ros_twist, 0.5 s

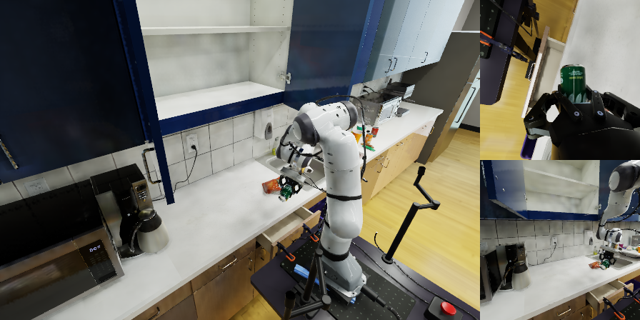R 401 -174 129, 10 27 -96, 94 30 18, 59. Camera -247 695 994, 67 -54 -52, -63 -78 0

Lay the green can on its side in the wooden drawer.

twist: {linear: {x: -0.070, y: -0.045, z: -0.078}, angular: {x: 0.15, y: -0.10, z: -0.26}}
gripper: {position: 0.018}
